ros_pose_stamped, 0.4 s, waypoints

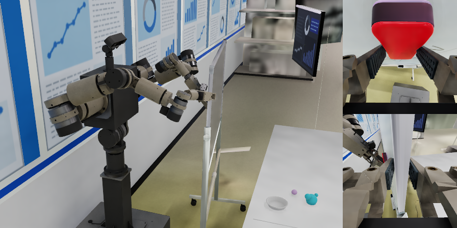R 532 -12 506, 12 96 -27, 99 -13 -2, 22. L 473 189 386, 60 9 -80, 14 -99 0, 50. Camera 935 -1682 1036, -32 88 -34, 94 34 0
right_pose: {position: {x: 0.5320, y: -0.0116, z: 0.5056}, orientation: {x: -0.604, y: -0.520, z: -0.450, w: 0.404}}
right_gripper: {position: 0.0215}
left_pose: {position: {x: 0.4725, y: 0.1892, z: 0.3862}, orientation: {x: -0.946, y: -0.068, z: -0.317, w: 0.022}}
left_gripper: {position: 0.0498}

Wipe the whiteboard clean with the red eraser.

right_pose: {position: {x: 0.5319, y: -0.0114, z: 0.5056}, orientation: {x: -0.604, y: -0.519, z: -0.450, w: 0.404}}
right_gripper: {position: 0.0148}
left_pose: {position: {x: 0.4823, y: 0.1151, z: 0.3708}, orientation: {x: -0.946, y: -0.066, z: -0.316, w: 0.023}}
left_gripper: {position: 0.0455}
